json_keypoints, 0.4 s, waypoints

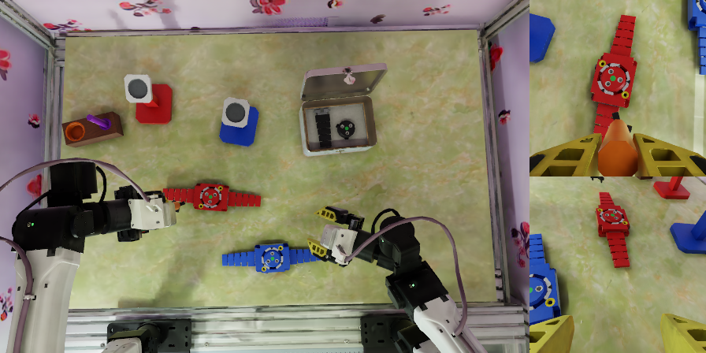R 260 -89 121, 32 83 -47, 95 -27 16, 54. L 309 226 170, 11 -57 -82, -99 -10 -6, 18. Camera 307 20 862, 9 0 -100, -2 -100 0
{"right": {"points": [221.9, -187.7, 177.0, 225.1, -78.6, 115.1, 295.0, -98.7, 127.0]}, "left": {"points": [296.3, 294.4, 267.7, 290.5, 224.6, 168.4, 328.1, 228.3, 170.8]}}

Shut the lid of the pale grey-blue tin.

{"right": {"points": [291.4, -196.1, 239.7, 342.7, -101.9, 174.4, 393.1, -155.9, 178.1]}, "left": {"points": [356.8, 395.5, 275.6, 392.8, 335.2, 177.6, 411.4, 348.8, 178.8]}}
